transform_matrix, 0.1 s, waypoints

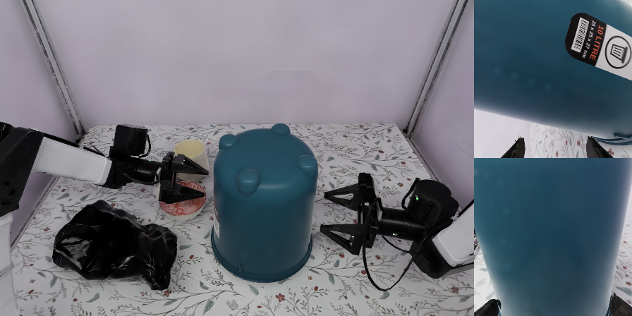R 269 -175 134, 27 96 -4, 96 -27 -2, 94. L 352 101 136, -9 -98 -18, -38 20 -90, 52. Camera -172 4 651, 77 2 -64, 1 -100 -1
right matrix: 0.031 0.961 0.273 0.269 0.037 -0.274 0.961 -0.175 0.999 -0.020 -0.044 0.134; gripper: 0.094
left matrix: -0.919 -0.383 -0.093 0.352 0.016 0.200 -0.980 0.101 0.394 -0.902 -0.178 0.136; gripper: 0.052

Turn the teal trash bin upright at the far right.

right matrix: 0.038 0.962 0.269 0.269 0.039 -0.270 0.962 -0.175 0.999 -0.026 -0.048 0.133
left matrix: -0.916 -0.392 -0.087 0.352 0.008 0.198 -0.980 0.100 0.402 -0.898 -0.178 0.136
